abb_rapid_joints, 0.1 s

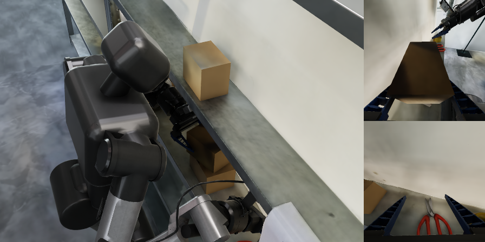R joints 18 -21 -33 -143 124 -71 71, 341 -316 129, 79 20 -58, 25 -97 1, 101. L joints -2 32 -6 -130 -98 -65 -43, 300 26 137, 27 -88 -38, -96 -29 0, 94. Camera -175 -914 1163, 29 69 -66, 92 -39 0
T_ROB_R: MoveAbsJ [18.4,-20.8,-32.7,-143.0,124.0,-70.6,70.7], vmax, fine, tool0;
T_ROB_R: g_MoveTo 101.0;
T_ROB_L: MoveAbsJ [-1.8,32.1,-6.2,-130.4,-98.3,-64.8,-42.9], vmax, fine, tool0;
T_ROB_L: g_MoveTo 94.1;

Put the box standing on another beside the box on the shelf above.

T_ROB_L: MoveAbsJ [-2.4,31.6,-6.9,-129.8,-98.9,-64.6,-43.1], vmax, fine, tool0;
T_ROB_L: g_MoveTo 93.3;
